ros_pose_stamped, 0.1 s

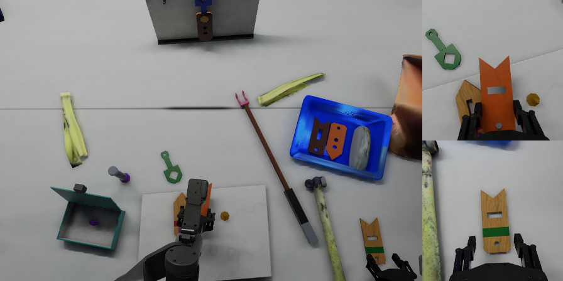R 396 -416 47, 67 1 -74, 2 -100 0, 58. L 506 59 80, 49 -7 -87, -13 -99 0, 47. Camera 451 8 864, 30 3 -95, 2 -100 -2
right_pose: {position: {x: 0.3960, y: -0.4161, z: 0.0466}, orientation: {x: -0.934, y: -0.010, z: -0.358, w: 0.004}}
right_gripper: {position: 0.0579}
left_pose: {position: {x: 0.5057, y: 0.0589, z: 0.0796}, orientation: {x: 0.964, y: -0.062, z: 0.257, w: 0.017}}
left_gripper: {position: 0.0472}

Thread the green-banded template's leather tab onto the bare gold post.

right_pose: {position: {x: 0.4014, y: -0.4172, z: 0.0418}, orientation: {x: -0.934, y: -0.010, z: -0.358, w: 0.004}}
right_gripper: {position: 0.0590}
left_pose: {position: {x: 0.5087, y: 0.0495, z: 0.0794}, orientation: {x: 0.964, y: -0.062, z: 0.257, w: 0.018}}
left_gripper: {position: 0.0026}
